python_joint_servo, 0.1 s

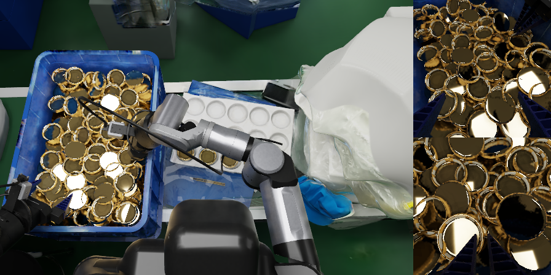R joints -100 -13 65 -62 87 -62 74, 398 232 269, 5 59 -81, 100 -9 0, 17. L joints 65 51 69 -130 125 53 136, 243 415 342, 74 -31 -60, -39 -92 0, 103. Camera 26 -22 1304, 36 1 -93, 1 -100 -1
right.servo_j([-1.746, -0.230, 1.135, -1.079, 1.513, -1.077, 1.287])
right.gripper.move(0.017)
left.servo_j([1.141, 0.891, 1.208, -2.263, 2.181, 0.925, 2.369])
left.gripper.move(0.103)

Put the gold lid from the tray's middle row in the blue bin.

right.servo_j([-1.777, -0.266, 1.107, -1.112, 1.489, -1.111, 1.304])
right.gripper.move(0.026)
